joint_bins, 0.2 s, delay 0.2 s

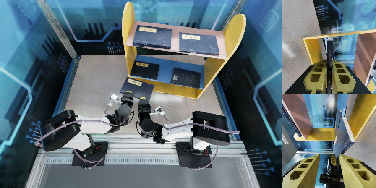R joints 80 94 34 61 74 88, 218 -4 205, 99 10 0, 0 -1 -100, 44. L joints -60 84 24 49 -52 -90, 286 73 175, 99 -13 -11, 9 -16 98, 8. Camera -113 1 849, 50 0 -86, 0 -100 -1

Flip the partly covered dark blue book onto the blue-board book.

128 128 128 128 128 128 124 128 128 128 131 127 128 0
